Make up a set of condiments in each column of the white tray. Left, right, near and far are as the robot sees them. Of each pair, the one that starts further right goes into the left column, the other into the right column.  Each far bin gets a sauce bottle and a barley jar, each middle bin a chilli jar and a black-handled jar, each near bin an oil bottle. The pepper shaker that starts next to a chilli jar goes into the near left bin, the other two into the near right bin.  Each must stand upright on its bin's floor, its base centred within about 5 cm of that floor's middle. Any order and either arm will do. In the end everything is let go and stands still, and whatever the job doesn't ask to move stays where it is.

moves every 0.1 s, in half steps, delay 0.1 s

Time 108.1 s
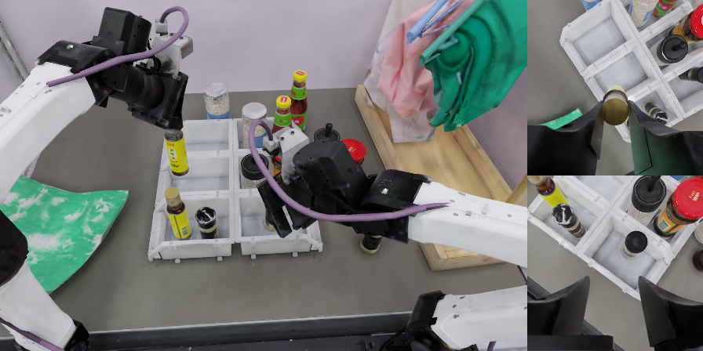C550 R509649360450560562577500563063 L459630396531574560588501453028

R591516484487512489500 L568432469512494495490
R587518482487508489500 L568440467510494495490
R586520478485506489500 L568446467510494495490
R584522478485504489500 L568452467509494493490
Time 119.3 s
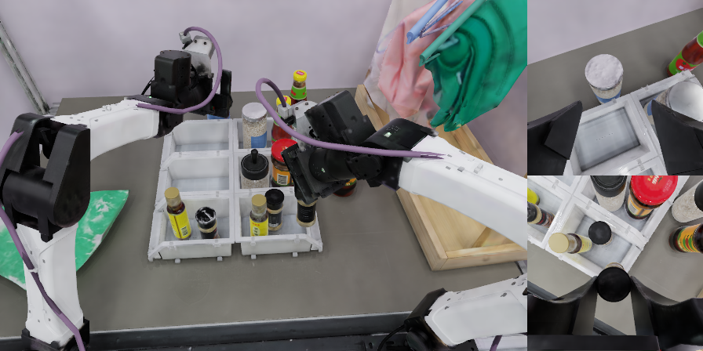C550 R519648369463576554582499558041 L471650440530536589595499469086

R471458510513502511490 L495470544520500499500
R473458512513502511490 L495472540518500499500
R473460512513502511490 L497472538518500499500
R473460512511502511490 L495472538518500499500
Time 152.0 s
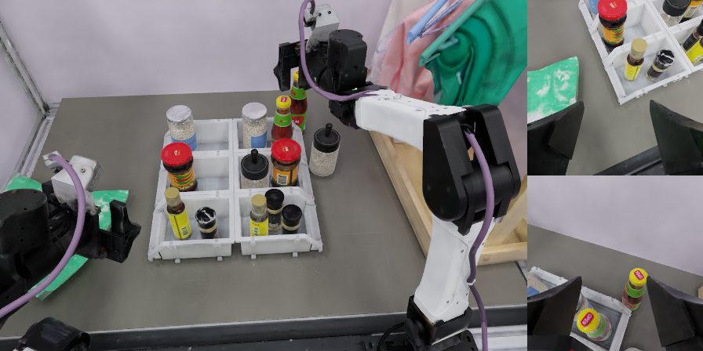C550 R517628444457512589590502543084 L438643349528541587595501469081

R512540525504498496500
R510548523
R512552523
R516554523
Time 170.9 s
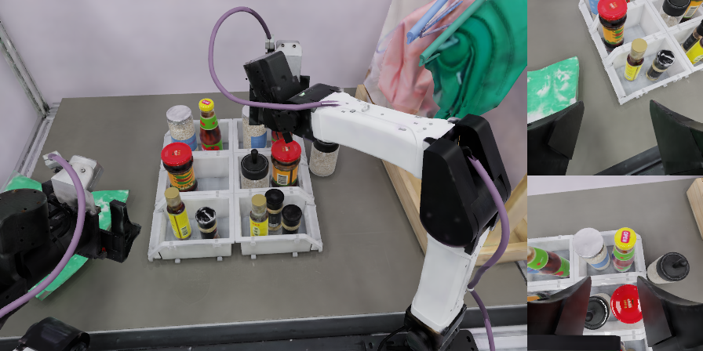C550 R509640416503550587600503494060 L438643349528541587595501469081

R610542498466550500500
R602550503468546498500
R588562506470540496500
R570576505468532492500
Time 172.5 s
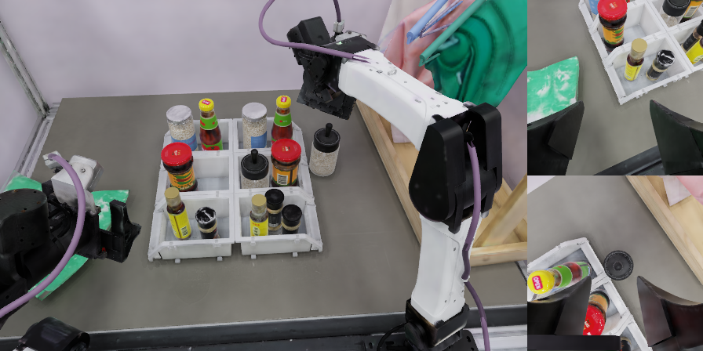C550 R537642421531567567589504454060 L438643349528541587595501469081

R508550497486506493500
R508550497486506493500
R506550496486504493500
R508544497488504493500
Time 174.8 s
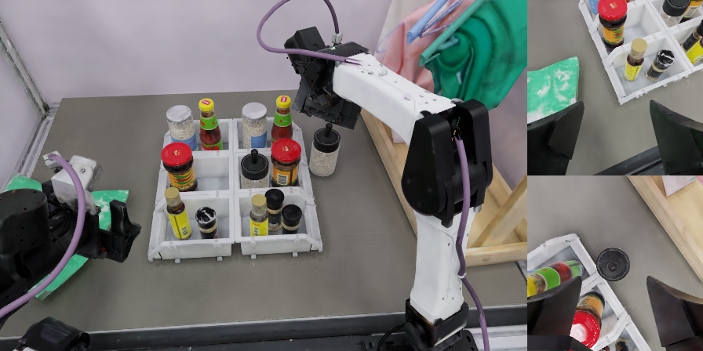C550 R538648420535571562588499452085 L438643349528541587595501469081

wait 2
R499524510
R499548518504500500500
R499548518
R499554518
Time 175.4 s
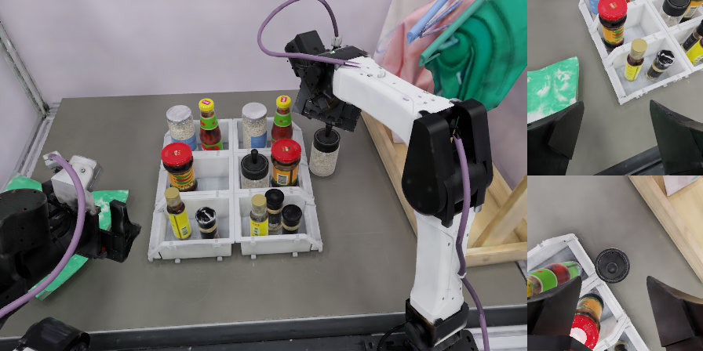C550 R539652420535571561588498452085 L438643349528541587595501469081

R496544522504500502500
R499546520
R499540518
R497538514
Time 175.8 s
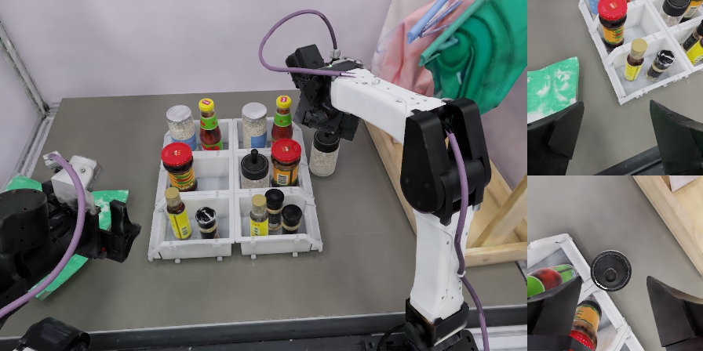C550 R540658421536571561587498452085 L438643349528541587595501469081

R495532514
R495530514
R495528514
R495528512
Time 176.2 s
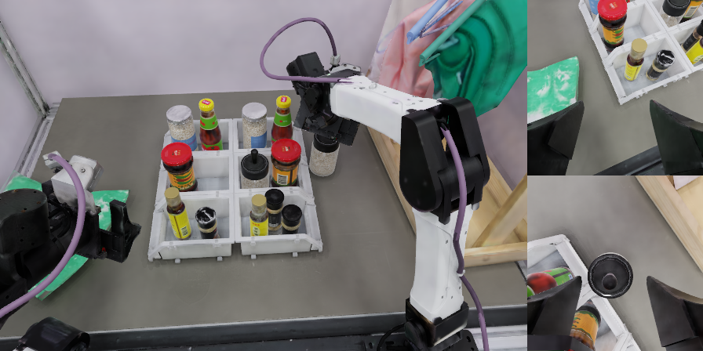C550 R540662422536570561587498451085 L438643349528541587595501469081

R495528510
R495528510
R493524508
R493518508
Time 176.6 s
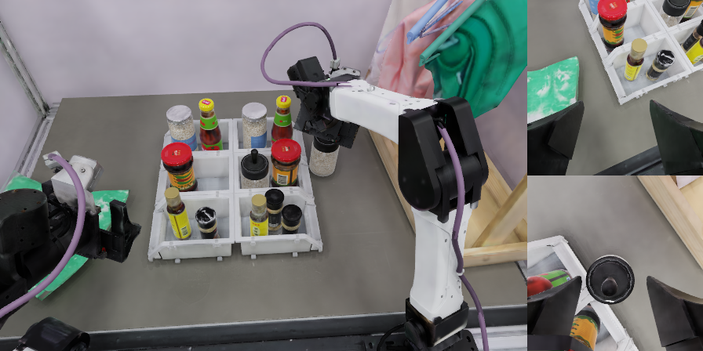C550 R541665423536570562587498451085 L438643349528541587595501469081

R494514506
R494512504
R494512504
R494512504
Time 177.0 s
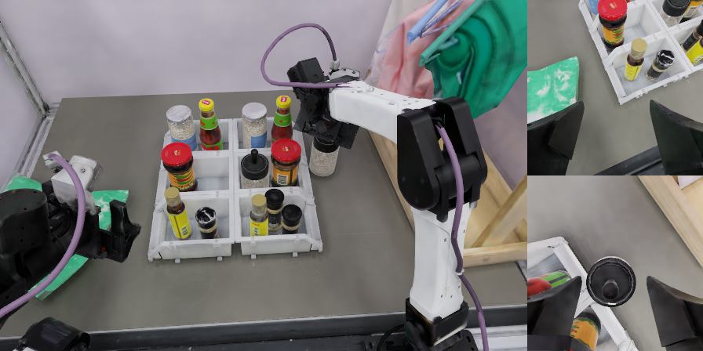C550 R541665424536570562587498451085 L438643349528541587595501469081

R494512504
R494510502
R496506500
hold
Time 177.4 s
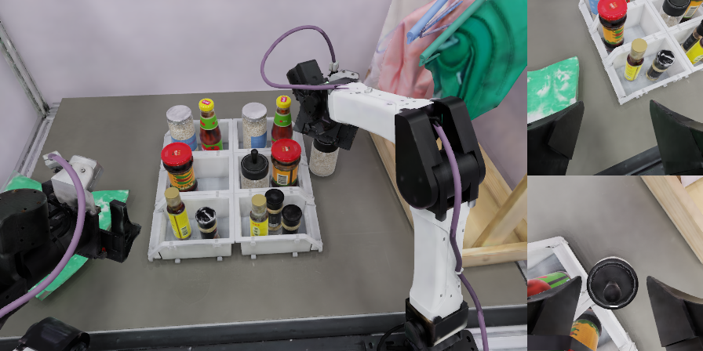C550 R540667424536570562587498451085 L438643349528541587595501469081

hold
hold
hold
hold
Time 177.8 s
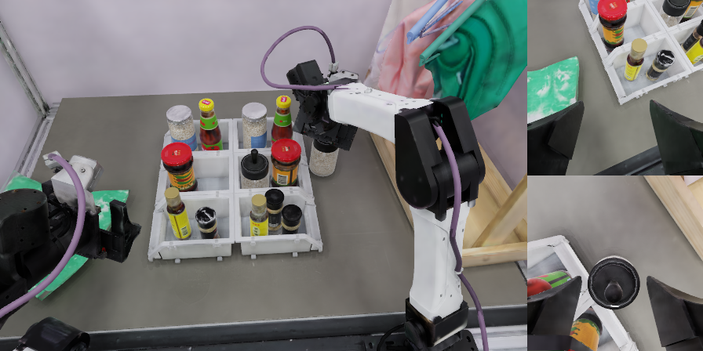C550 R540667424535570562588499452085 L438643349528541587595501469081

R500498500500502500460
R500498500500502500460
R500498500500502500460
R500498500500500500460
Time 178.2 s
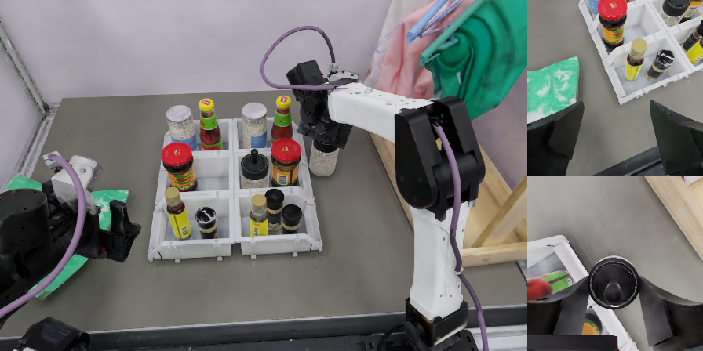C550 R540667424535570562588499452061 L438643349528541587595501469081

R500498500500500500460
R500498500500500500460
R499482508504502500490
R501468514510504501490
R503444508510502501490
R508422501508502499490
R511392491508500499490
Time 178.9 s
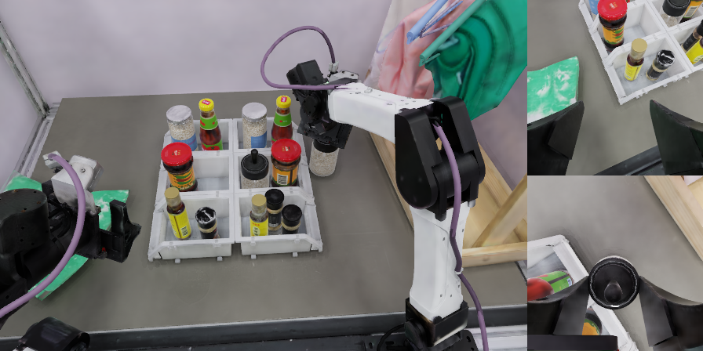C550 R540667424535571561588498452061 L438643349528541587595501469081

R511364485510498501490
R510340471514492503490
R508354476516494503490
R506344464516490503490
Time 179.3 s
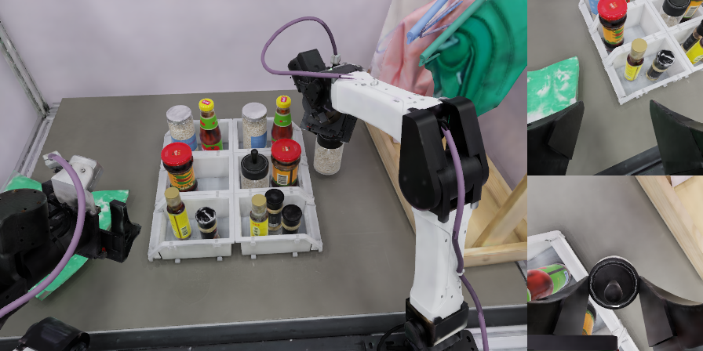C550 R541659420536573559588495453061 L438643349528541587595501469081

R499338452516484503490
R493332431512476503490
R490358441512480503490
R476354438514474505490
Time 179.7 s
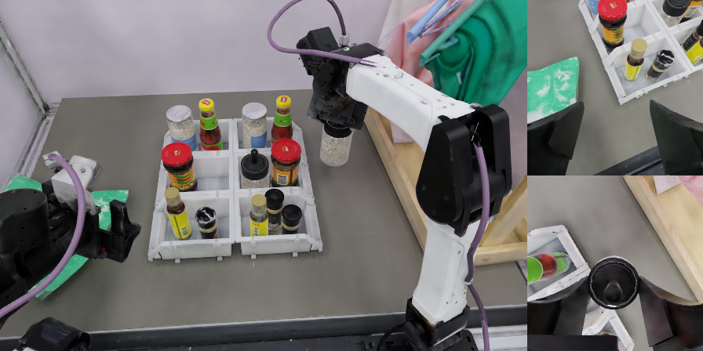C550 R542644414532573561591495458061 L438643349528541587595501469081

R466358436516470505490
R453368433514464505490
R443368430514462507490
R436378437515464509490
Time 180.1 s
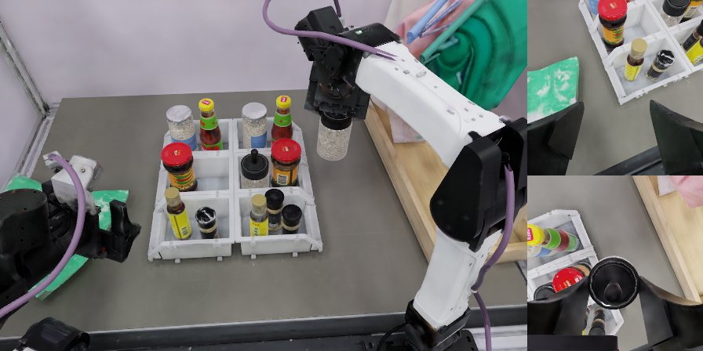C550 R537631405523573565596496471061 L438643349528541587595501469081

R436394445513466509490
R431412449512466507490
R427422453510466507490
R421432458510466507490
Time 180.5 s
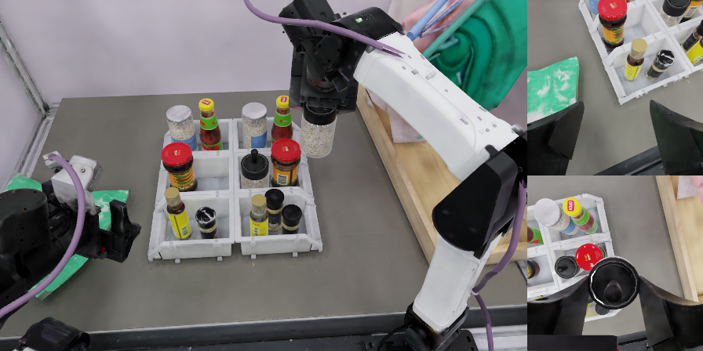C550 R526621398510573568599498487061 L438643349528541587595501469081

R414444466510466507490
R410462474508466505490
R405472477506466504490
R403474481506466504490
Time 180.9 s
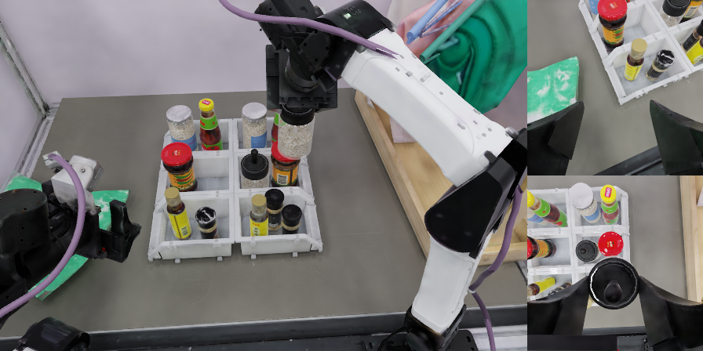C550 R514617392498573569600499504061 L438643349528541587595501469081

R401470483508464507490
R401470487509464509490
R401474489509462509490
R400478495509462511490
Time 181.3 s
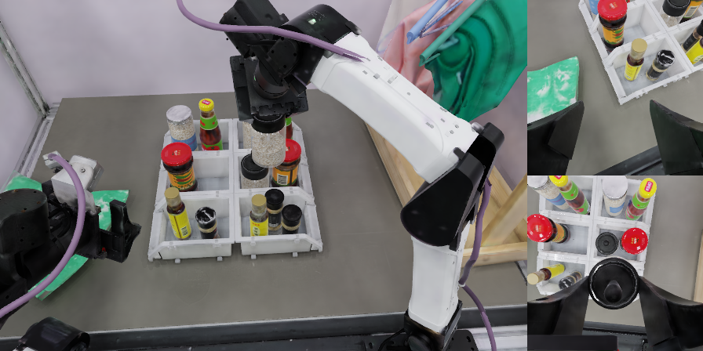C550 R501620389489575565598497520061 L438643349528541587595501469081

R394478501511460513490
R391482511513458515490
R389482516515458517490
R392486527517456519490
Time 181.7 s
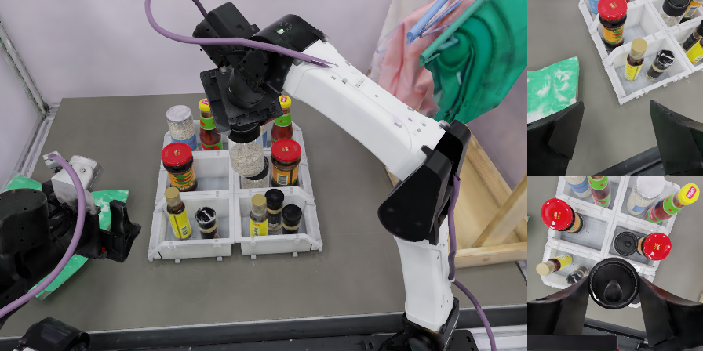C550 R489625388480578560593496536061 L438643349528541587595501469081

R394488533517456521490
R416474528519466521490
R430476533519472521490
R443478536517476519490
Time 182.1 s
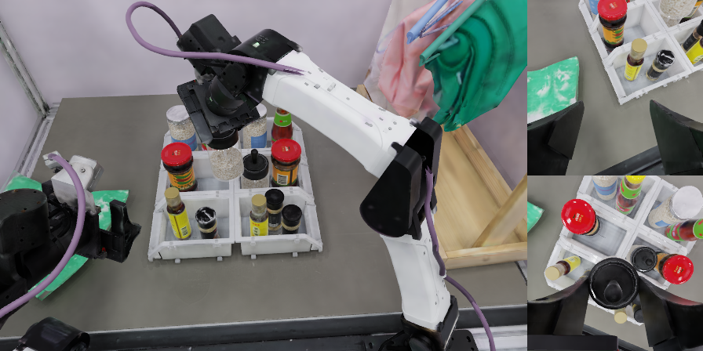C550 R479632391470578555586497552061 L438643349528541587595501469081

R449484539517480519490
R456484531515484517490
R464488532513486515490
R466482530513488515490
